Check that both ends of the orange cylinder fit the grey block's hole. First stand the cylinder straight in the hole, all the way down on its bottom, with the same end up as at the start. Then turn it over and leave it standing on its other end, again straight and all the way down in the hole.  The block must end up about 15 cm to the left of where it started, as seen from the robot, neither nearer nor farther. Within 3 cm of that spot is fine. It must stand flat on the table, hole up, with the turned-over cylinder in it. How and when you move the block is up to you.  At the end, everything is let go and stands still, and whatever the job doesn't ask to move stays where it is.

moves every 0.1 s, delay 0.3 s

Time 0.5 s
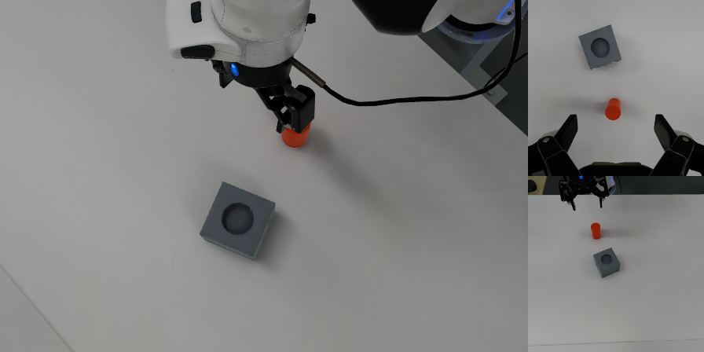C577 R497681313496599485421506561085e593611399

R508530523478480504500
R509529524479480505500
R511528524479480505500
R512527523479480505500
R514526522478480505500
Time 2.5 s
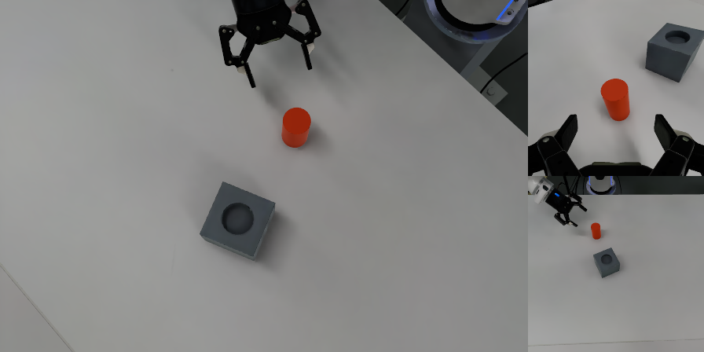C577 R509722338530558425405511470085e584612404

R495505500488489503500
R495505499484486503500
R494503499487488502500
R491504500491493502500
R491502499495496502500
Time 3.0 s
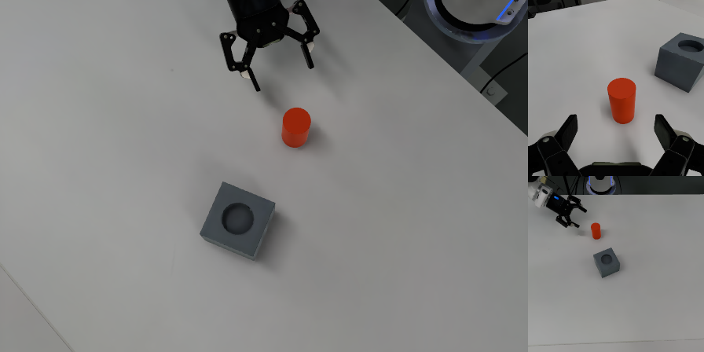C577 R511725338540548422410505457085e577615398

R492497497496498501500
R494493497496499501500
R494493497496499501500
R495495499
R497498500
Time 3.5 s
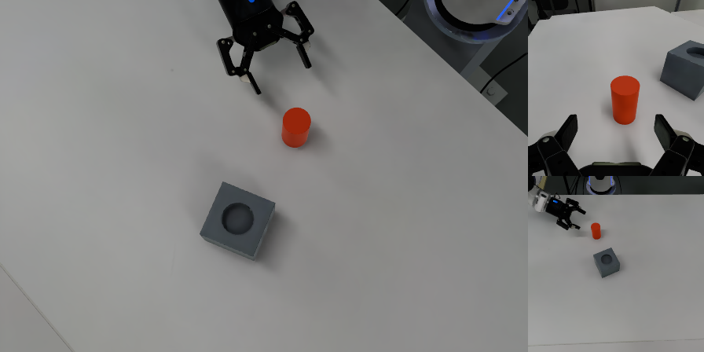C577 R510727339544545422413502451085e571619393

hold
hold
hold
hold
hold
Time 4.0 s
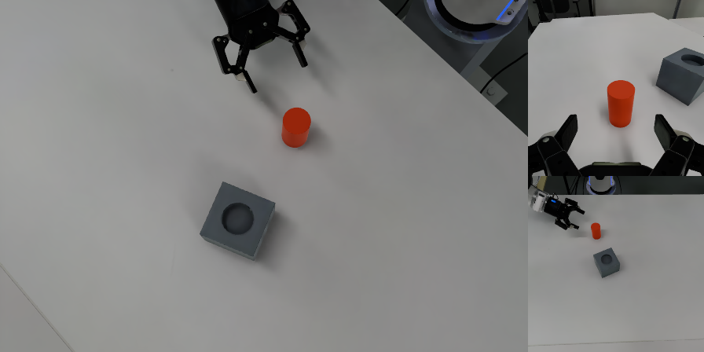C577 R509725338544543421413500451085e570619393

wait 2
R502509488
R505517477
R505518478
R508523476
R509523477
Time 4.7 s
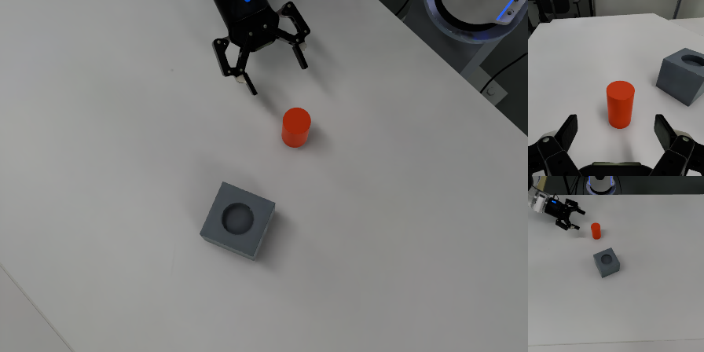C577 R509726337545542421413500451085e569620392

R509521478503501502500
R509517482503501502500
R509514485502501502500
R508512488502502502500
R508511490502502502500
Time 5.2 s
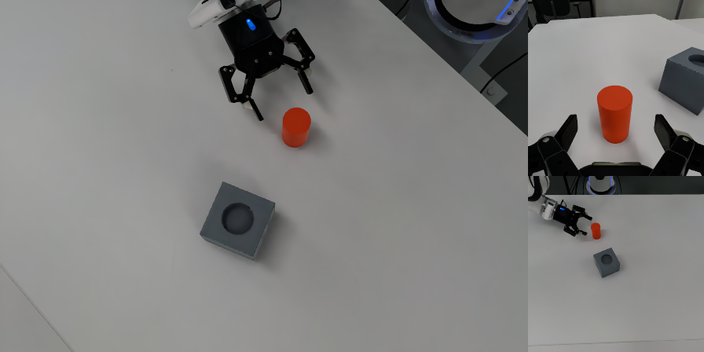C577 R512732327546541421414500450085e567622388

R508511492502502502500
R508511492502501502500
R507511492502501502500
R507511492502501502500
R507510493503501502500
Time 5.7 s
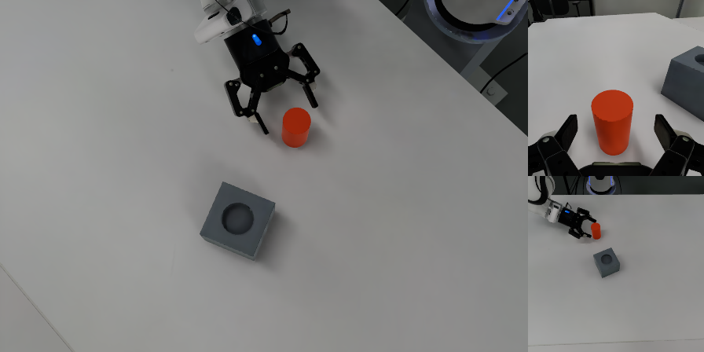C577 R514734323546541421413500450085e567622387

R506509495503501502500
R505508497502501502500
R504507499502502501500
R503507500502502501500
R503506501502502501500
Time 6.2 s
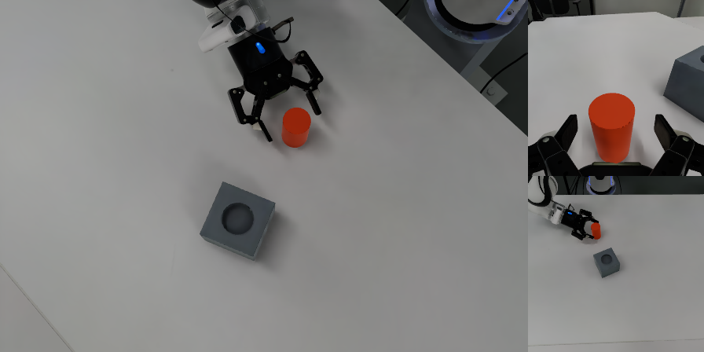C577 R515735321546541421414500449085e567622386

R503506501502501502500
R503505500
R503502499
R502499500
R501497501
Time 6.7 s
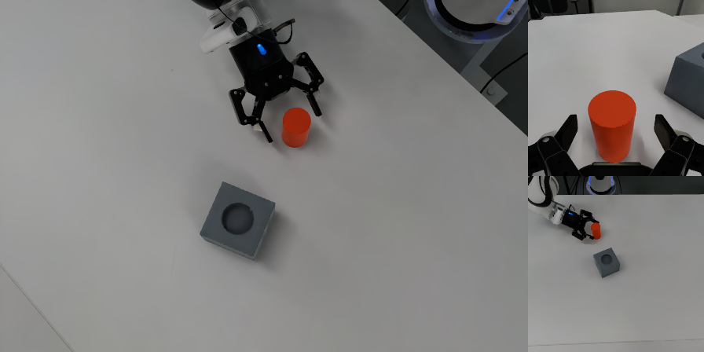C577 R515737321545542421413500450085e568622386

R500496502
R500496502
R500496501
R501498500
hold
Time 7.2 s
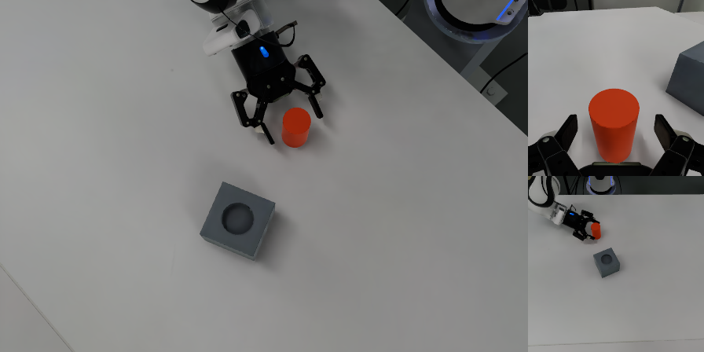C577 R516737321544543421413499451085e568622385

hold
hold
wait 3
R499501500501500499460
R500501500501500499460
R500501500501500499460
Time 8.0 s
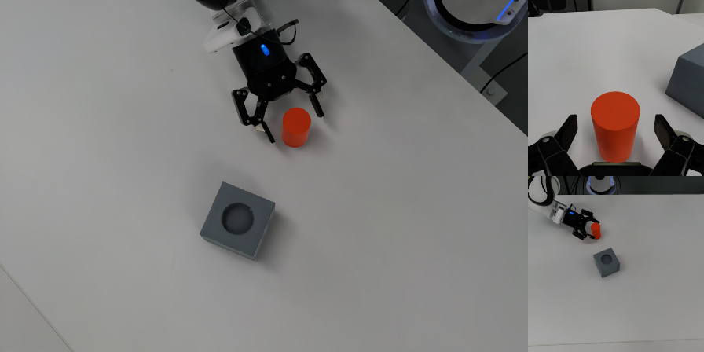C577 R516736321544543421413499451085e569622386

R500501500501500499460
R500501500501500499460
R500501500501500499460
R500501500501500499460
R500501500501500499460
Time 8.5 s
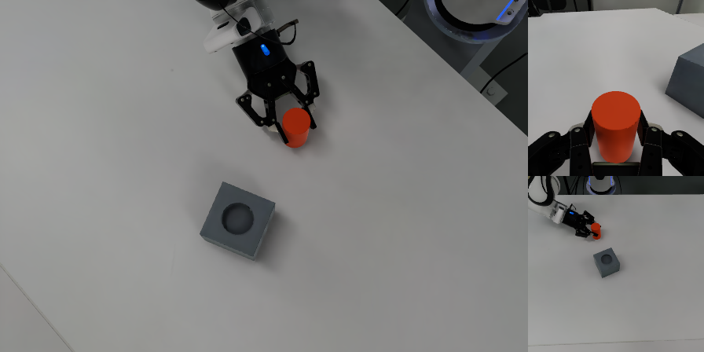C577 R516736321544543421413499451046e569622386

hold
hold
hold
hold
R498481497499500503490
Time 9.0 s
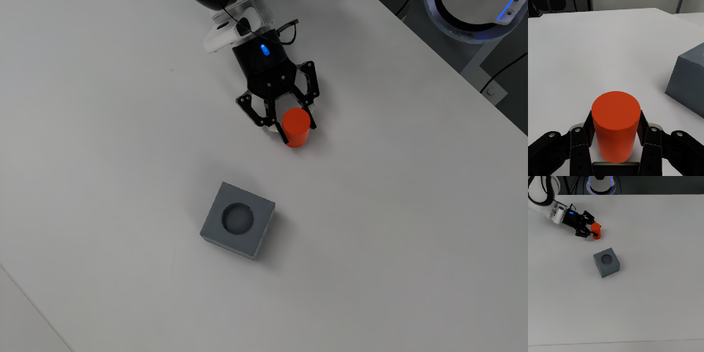C577 R516736321544543421413500451046e569622386

R496461494497500505490
R491445485496500508490
R487433478495500509490
R481436468494500510490
R478444460494500510490
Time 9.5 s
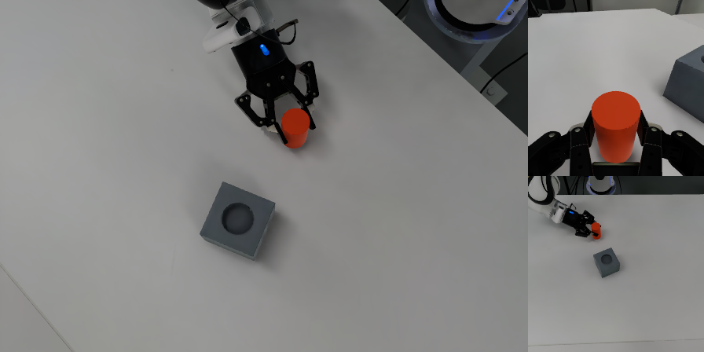C577 R515733320543543421413498451046e570621387

R476461456495499508490
R475475454495500507490
R475485458496500506490
R473494458496501506490
R471499459495501505490
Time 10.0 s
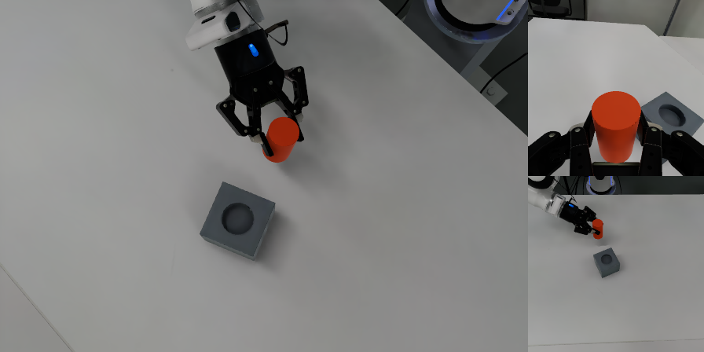C577 R509713308539543419414485451046e577617391

R472501461495501505490
R476503469496500504490
R478504474496500505490
R480504478495500505490
R482503480495500506490
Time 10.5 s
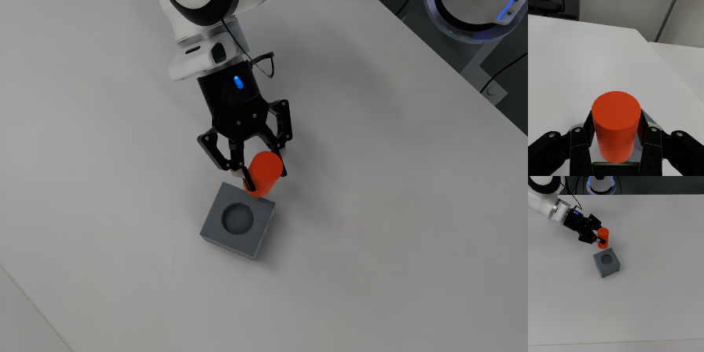C577 R502711293536543417415478452046e574619385

R484503482495500506490
R486502484495500505490
R488501487495500505490
R488501488495500505490
R488502488495500506490
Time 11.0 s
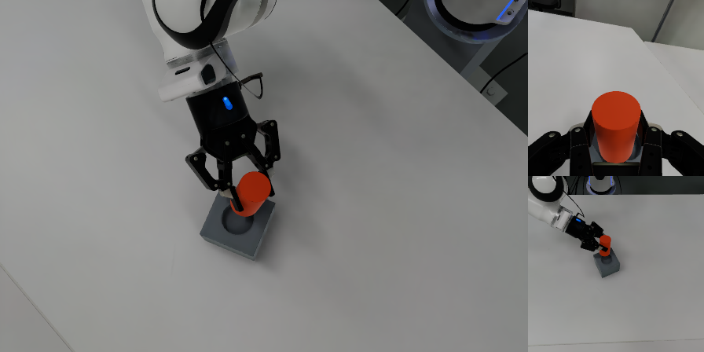C577 R498712287534543417416475452045e571622381

R488502488494500507490
R489502489494499507490
R490501491495499506490
R491501493496500504490
R492499494496500503490
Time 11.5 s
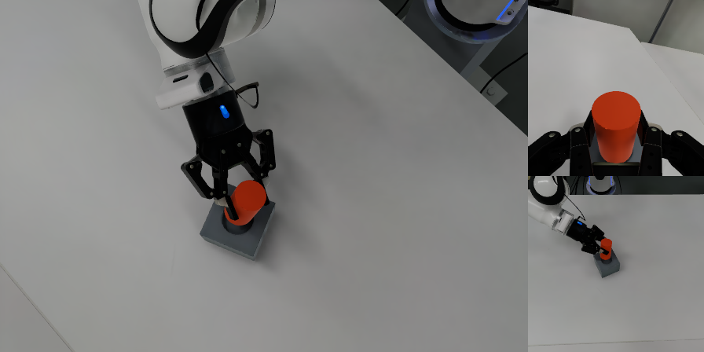C577 R496713285533542416417470453045e570623380

R493499495496500503490
R493499495496500503490
R493499495496500503490
R494500496497500502490
R496500498
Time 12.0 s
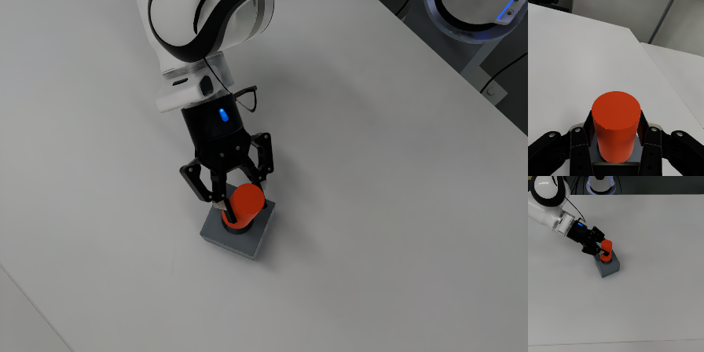C577 R495713284532542415418469453045e569624379

R498500500
hold
R500498501
R500497502
R501498501
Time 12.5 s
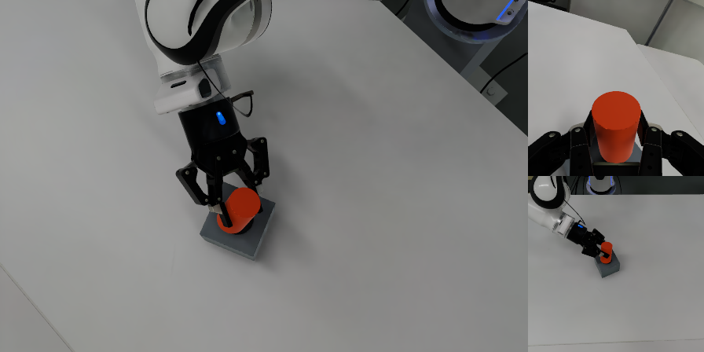C577 R494714282531541414418466454045e569625378

R502498501
R503498501
R503498501
R502499501
hold
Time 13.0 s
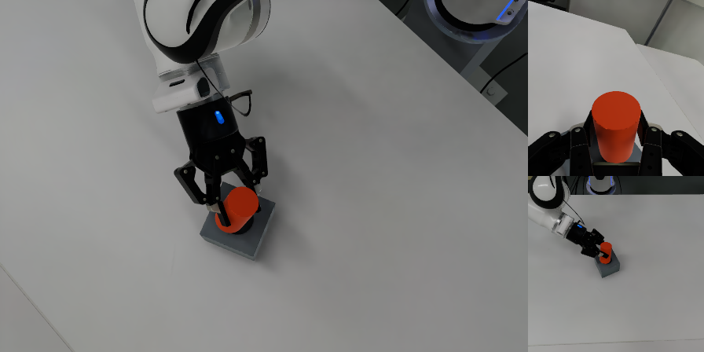C577 R493713283531540414418466454045e568625378

hold
R502502501
R503504501
R503507501
R503509501
R503511502
R502512502
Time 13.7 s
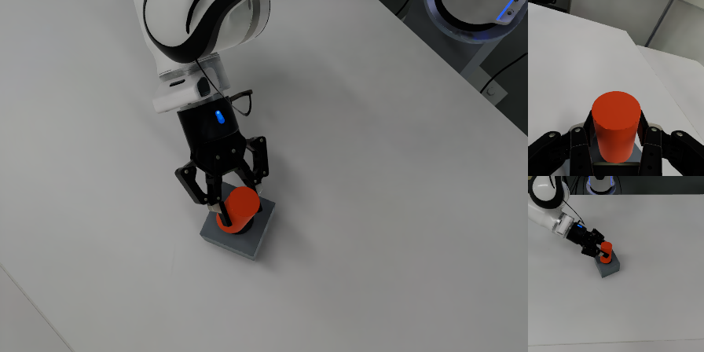C577 R494713283532540414418466454045e568625378

R504511503
R505510503
R506508503501501499490
R505506503502501497490
R503505502504501494490
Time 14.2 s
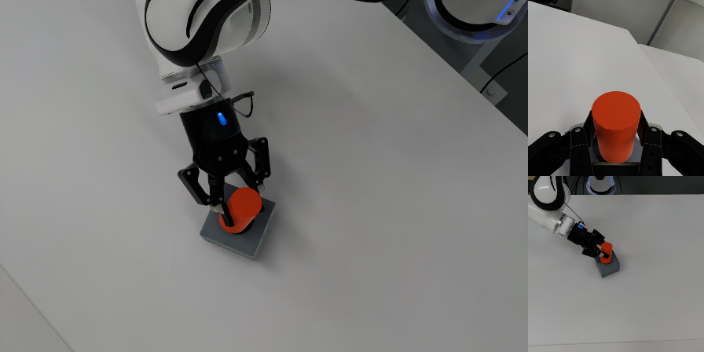C577 R495716283532540414418466453045e568625378

R501505501505501491490
R499506500508500487490
R495508499510500484490
R492510498512499483490
R491512497512499483490
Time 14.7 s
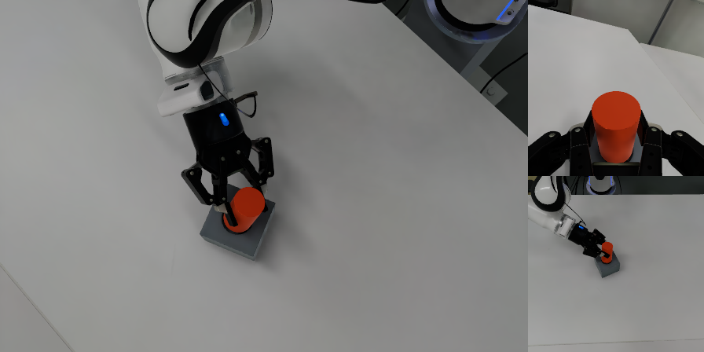C577 R496717283534540415416473454045e567626377

R492512497511499486490
R493513497509499489490
R494514497508498491490
R496511498506498494490
R496509499505499496490
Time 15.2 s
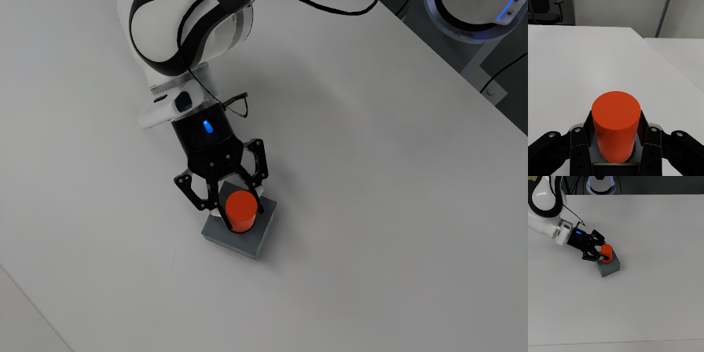C577 R494718282541541418412492452045e563630375

R497506500505499497490
R498506501505499498490
R499506501504499499490
R499506501504499499490
R499506501503499499490
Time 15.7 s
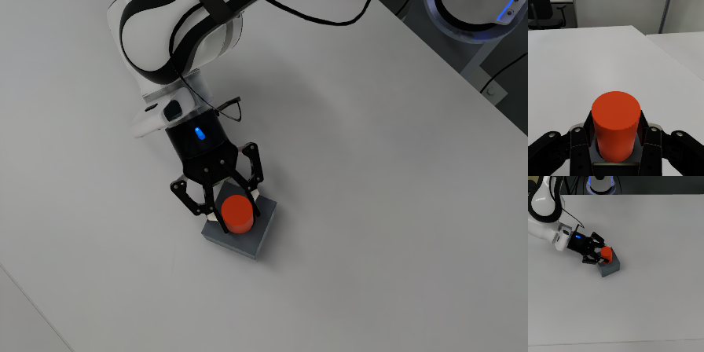C577 R493720282543540419412497452045e561632373

R499505501
R499505502
R499505502
R500505502
R500505502
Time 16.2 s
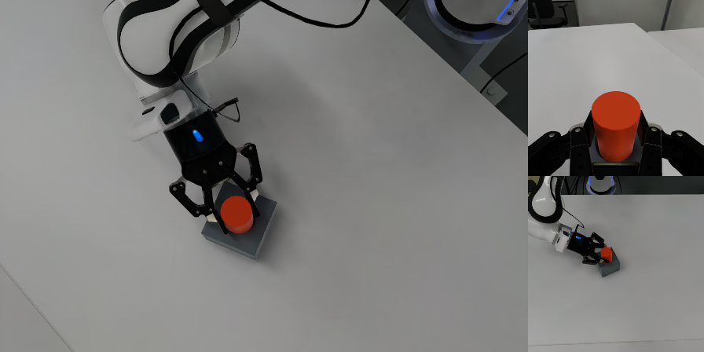C577 R493720282545542421413500451045e561633373

R500505502
R501500499
R503496497
R509495490
R515494483
R524494473
R530494465
R526494471
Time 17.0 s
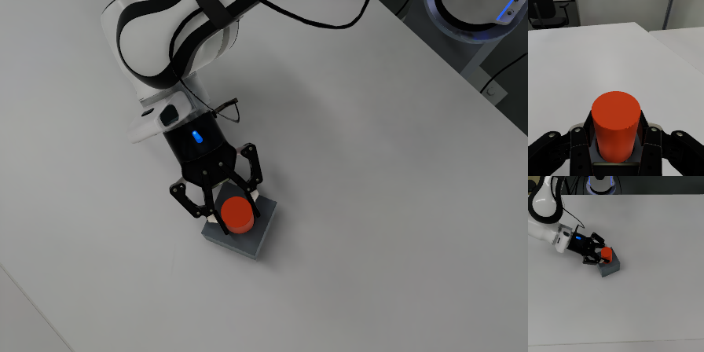C577 R494720281546542422414501450045e561633372

R529494469500503501490
R531494469500504501490
R526494476499504501490
R530494474499504501490
R530494474499504500490
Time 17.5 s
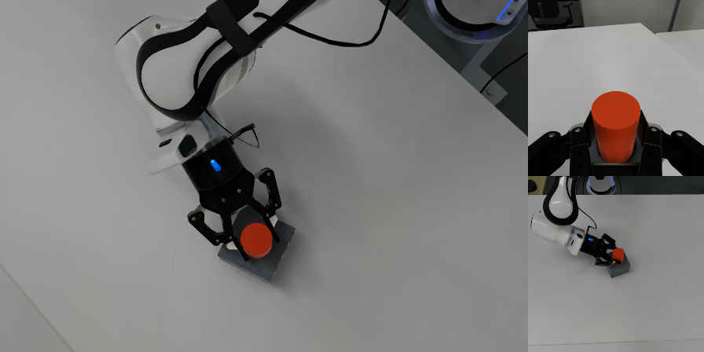C577 R501720271547543423415501448046e563633370

R527494478499504500490
R526494479499504500490
R524494482499505500490
R521494484499505500490
R519494488499505501490
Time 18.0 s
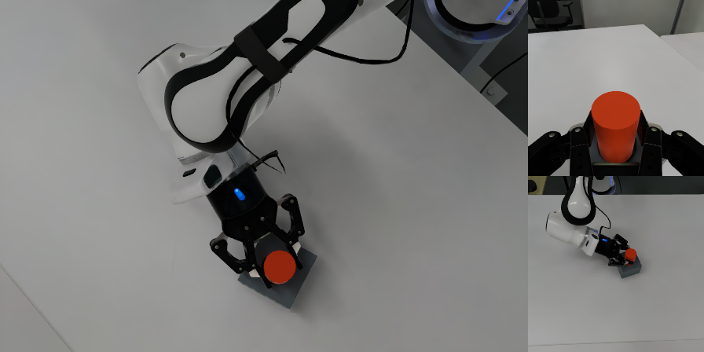C577 R510720261548544424415501447046e567632368

R517494490499504501490
R515494492499504500490
R515494493499504500490
R513494494499504500490
R512494495499504500490
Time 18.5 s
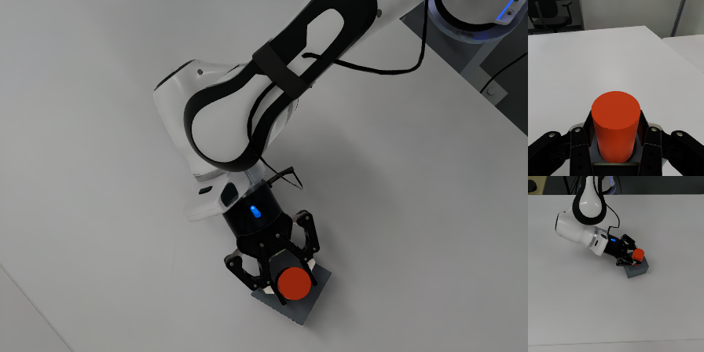C577 R515720256547544424415501448046e568631367

R511495495499504500490
R510496497499504500490
R509497498499504501490
R509498498499504501490
R508499498499504501490
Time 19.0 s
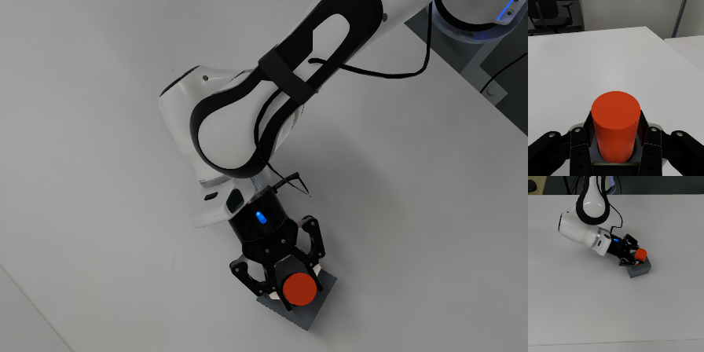C577 R516720254548544424415501447046e569631366

R508499499499504501490
R508499499499504501490
R508499499499504501490
R508499499499504501490
R508499499499504501490
R508499500499503501490
R507499501
R507499502
R503500501499502501522
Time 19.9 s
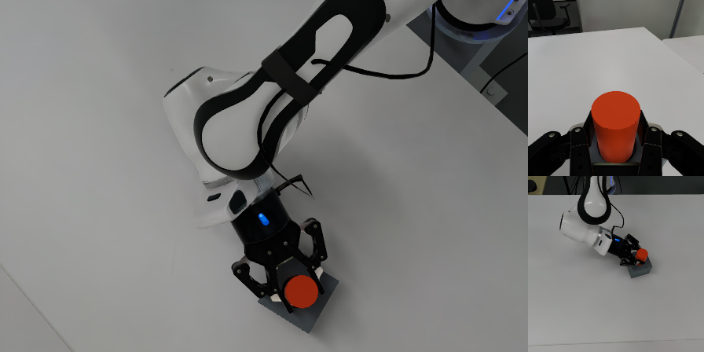C577 R517720254546543423414501449046e570631366

R500500500498501500522
R497500500498500500522
R497500500497500500517
R496498499496500500500
R496497498490500497500
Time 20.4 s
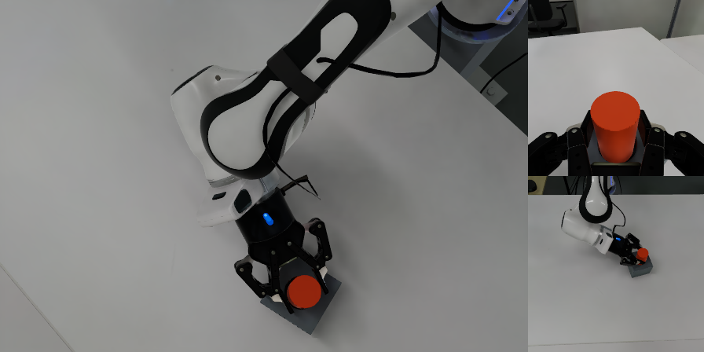C577 R518721253545543422413501451057e571630367

R496498498484500494500
R496498499480499491500
R494499501477499489500
R493499501476499488500
R493497500476499489500
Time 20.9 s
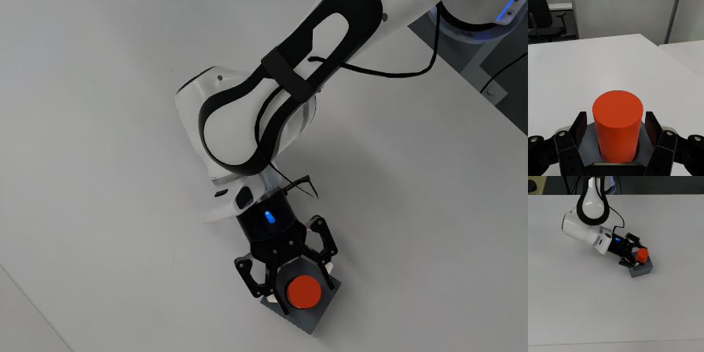C577 R519721253545534417412501452067e568632366

R494496499479499491500
R493494497483499494500
R493491496488498497500
R492489495491498499500
R492487496494498500500
